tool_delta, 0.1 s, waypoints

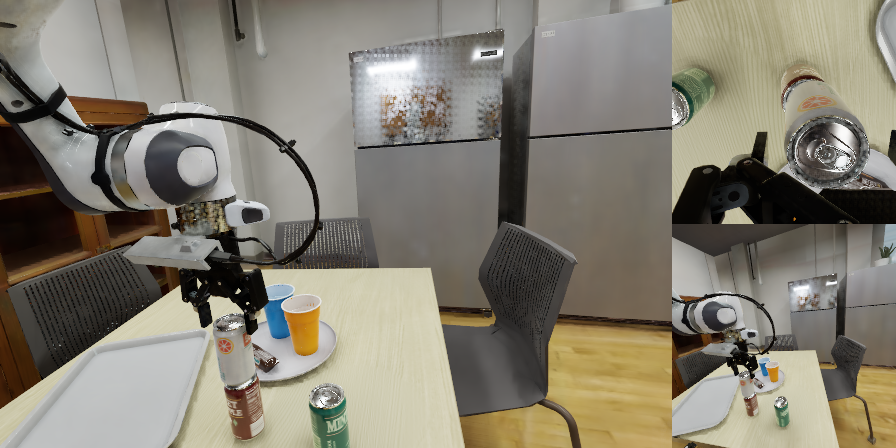R -198 288 522, 1 100 1, -93 1 37, 86. Camera 485, -2 24 97, 100 8 0

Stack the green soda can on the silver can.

R505487450499501499501
